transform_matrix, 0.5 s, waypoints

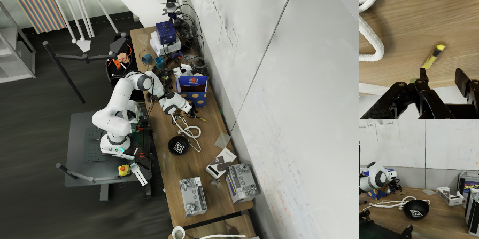R 598 253 65, 61 -10 -79, 17 99 0, 41. Camera 378 -762 1980, 3 46 -89, 100 -8 0
matrix: -0.775 0.166 0.609 0.598 0.130 0.986 -0.104 0.253 -0.618 -0.001 -0.786 0.065; gripper: 0.041

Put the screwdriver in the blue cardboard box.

matrix: -0.775 0.179 0.607 0.613 0.143 0.984 -0.108 0.253 -0.616 0.003 -0.788 0.016; gripper: 0.042
